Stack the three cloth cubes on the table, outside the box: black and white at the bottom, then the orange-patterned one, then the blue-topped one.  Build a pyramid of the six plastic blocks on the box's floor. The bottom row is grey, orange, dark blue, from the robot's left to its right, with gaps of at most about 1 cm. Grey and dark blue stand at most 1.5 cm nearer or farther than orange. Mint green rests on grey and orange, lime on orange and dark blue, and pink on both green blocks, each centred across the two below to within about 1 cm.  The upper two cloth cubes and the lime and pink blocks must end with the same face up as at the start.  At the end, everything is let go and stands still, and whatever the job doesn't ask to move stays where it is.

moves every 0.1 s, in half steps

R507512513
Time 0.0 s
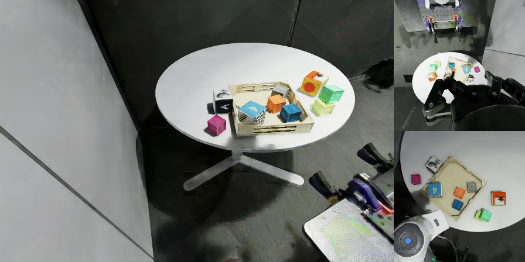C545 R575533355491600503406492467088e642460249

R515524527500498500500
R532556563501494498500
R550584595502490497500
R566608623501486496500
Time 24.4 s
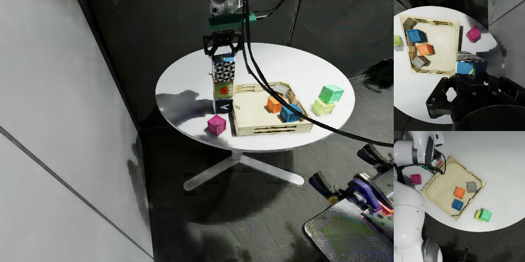C545 R513592421501600500400501491070e585502327

hold
hold
hold
hold
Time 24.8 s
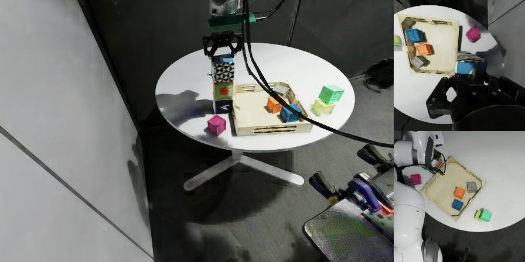C545 R513592421500600500400500491070e585502327

R501498498
R501498498
R503498500
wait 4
R503500500500500500519
R503500500500500500519
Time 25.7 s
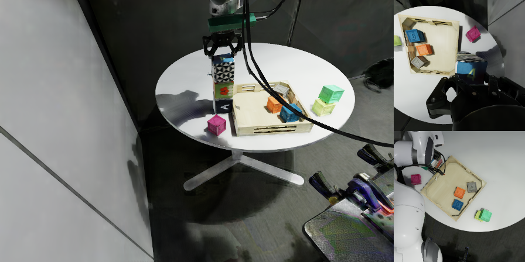C545 R513592421500600500400500491073e585501327

R502500501500500500519
R502498501500500500513
R499480502
R499464502
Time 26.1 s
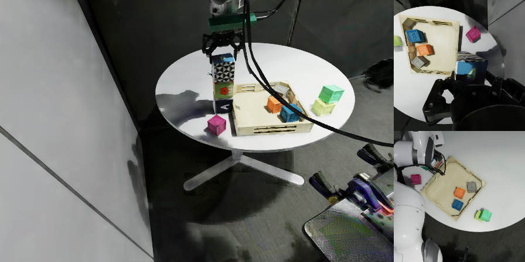C545 R513591421500600500400500491089e586501327

R503418500
R508378499498502499500
R562390505497522498500
R613420512497540498500
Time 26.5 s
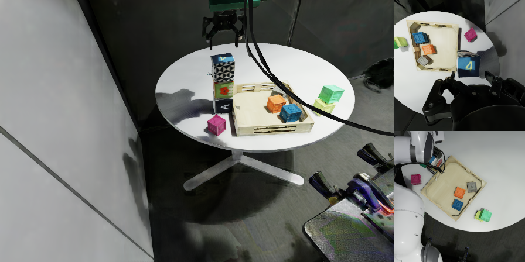C545 R516577422499600501400499497089e589495325

R657474517497554498500
R683516513495562496500
R682542511496564499482
R674554505497566500482
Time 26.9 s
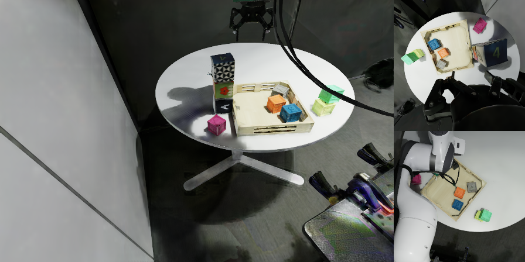C545 R542577427501600500404501526082e597486324

R662564500499564502484
R654572501500562503493
R634592501499556504500
R620610503499550504500
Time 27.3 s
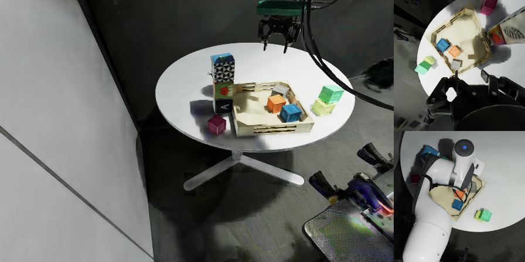C545 R566590429501600499416502554070e603482323

R593632504500540503500
R572648508500534503500
R541650512502524501500
R522646517502516501500
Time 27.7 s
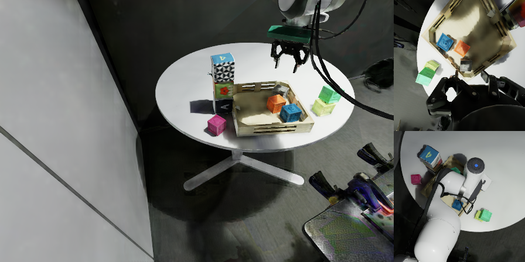C545 R578610427501600499425501567070e604485327

R505612519502508501500
R496580522
R490542523
R487518526
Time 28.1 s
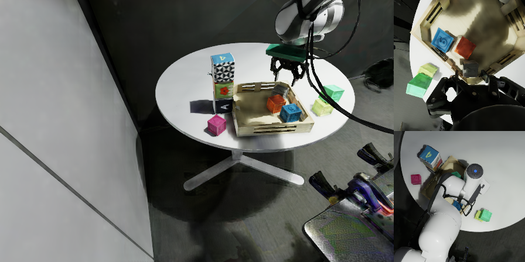C545 R580623426501600498427502568070e602491331

R489504527
R489502527
R490502525
R490504525
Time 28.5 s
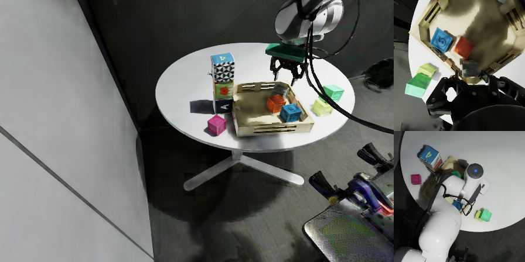C545 R579622427501600499427501569070e602491331

R491506521
R493508515
R497508508
R498504503
